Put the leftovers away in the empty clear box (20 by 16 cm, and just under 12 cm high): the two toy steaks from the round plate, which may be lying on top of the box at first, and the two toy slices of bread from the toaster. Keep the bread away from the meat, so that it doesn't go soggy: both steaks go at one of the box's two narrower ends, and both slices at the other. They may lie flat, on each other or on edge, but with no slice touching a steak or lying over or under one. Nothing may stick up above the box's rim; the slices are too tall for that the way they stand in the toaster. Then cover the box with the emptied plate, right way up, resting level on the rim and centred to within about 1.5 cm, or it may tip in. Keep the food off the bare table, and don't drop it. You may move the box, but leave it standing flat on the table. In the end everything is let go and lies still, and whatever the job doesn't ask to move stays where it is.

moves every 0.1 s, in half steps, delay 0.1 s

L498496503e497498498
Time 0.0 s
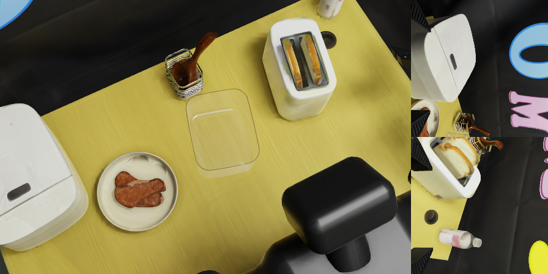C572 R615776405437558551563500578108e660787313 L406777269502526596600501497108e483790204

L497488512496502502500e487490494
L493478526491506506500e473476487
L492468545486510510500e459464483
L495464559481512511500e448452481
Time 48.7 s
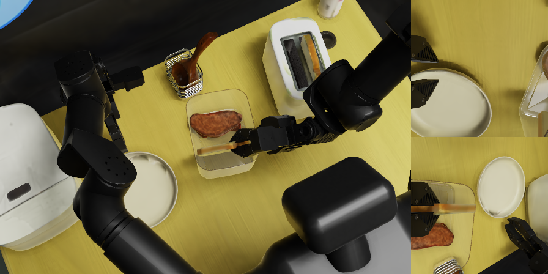C572 R522806345440580508482477596008e607684358 L452827350516591461534458416026e459734301

R503532502e496532521
R503532502e499534523
R500524500
R498516499
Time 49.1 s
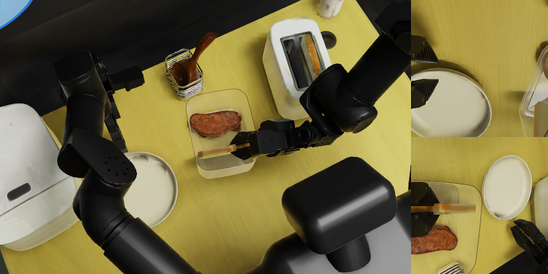C572 R522812345440580508482477596008e605689362 L452827350516591461534458416026e459734301

R499512502
R499512502
R500508504501500498515
R501502506501500498515
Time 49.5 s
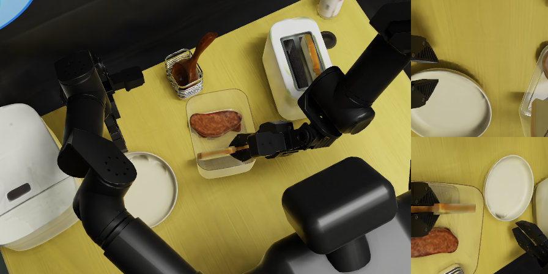C572 R522815345440580508482477596009e604692363 L452827350516591461534458416026e459734301

R498498506500500500512e514506504
R498498506500500500505e517506506
R501486503
R503474499
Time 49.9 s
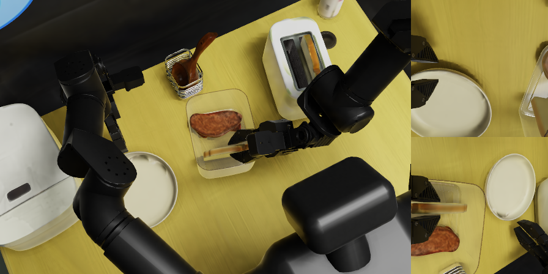C572 R522814346441580508482477596022e606692364 L452827350516591461534458416026e459734301

R504468500
R504468500
R504470500
R508470503504494498509
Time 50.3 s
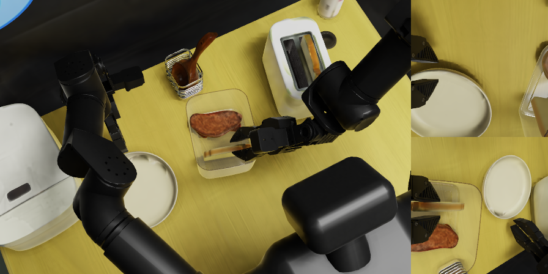C572 R523810346441580508482477596022e609689362 L452827350516591461534458416026e459734301

R512472503509486494509
R516474508517478492507
R520478510522472488500
R524482511521472485500
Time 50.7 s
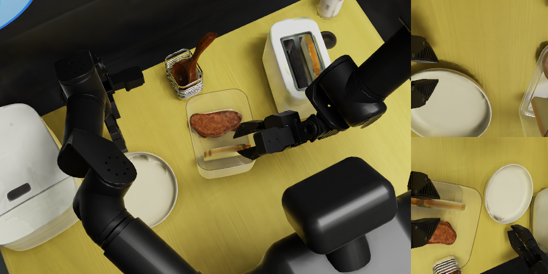C572 R525804346443582507472472592030e612682357 L452827350516591461534458416026e459734301

R523480512523472486500
R523480512523472486500
R524482511521472485500
R521482511521470485500
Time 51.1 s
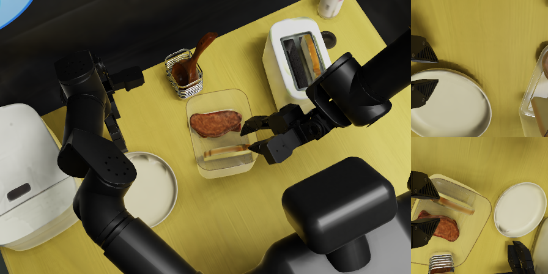C572 R531801348451587510447462576031e612673349 L452827350516591461534458416026e459734301

R521482511523470486500e515478474
R523480512523472486500e517482478
R520480506520472487500
R519480507520470487500
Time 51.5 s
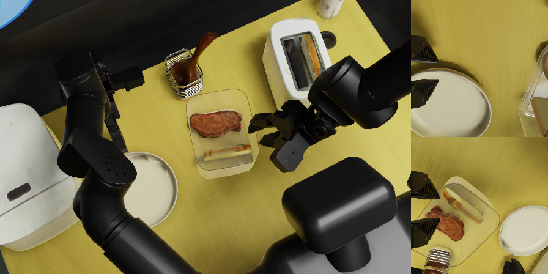C572 R536797350458590514428458556031e613668342 L452827350516591461534458416026e459734301

R522480510521470485500
R523480512523472486500
R524482511522472488500e519488479
R527484510521472485500e522492484
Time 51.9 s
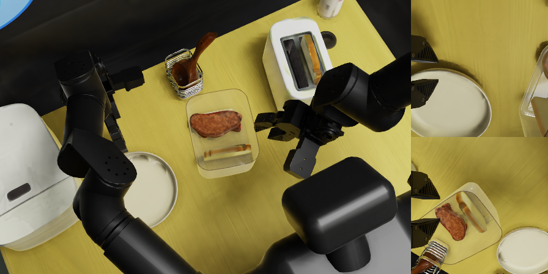C572 R539794351463591518416459534031e614664336 L452827350516591461534458416026e459734301

R522482507520472487500
R517482506518476490500
R517486506515480491500
R516490508514482490500
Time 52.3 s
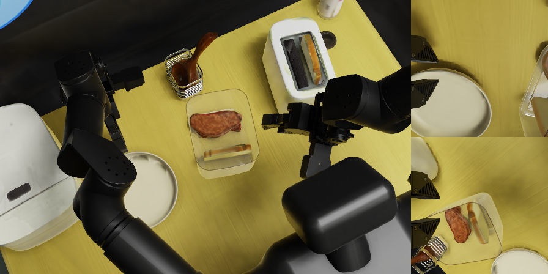C572 R544790353467591525407464508031e618661332 L452827350516591461534458416026e459734301

R516490508514484490500e515496491
R511494505506492494500e514502500
hold
hold
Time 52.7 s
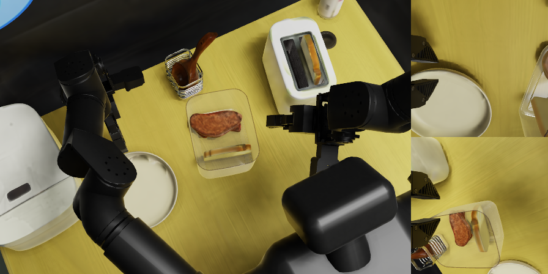C572 R546789353470591528405469497031e619660329 L452827350516591461534458416026e459734301

hold
hold
R505500508503500499500e501500498
R516502522509496494500e502500497
R536504540515492488500e507500497
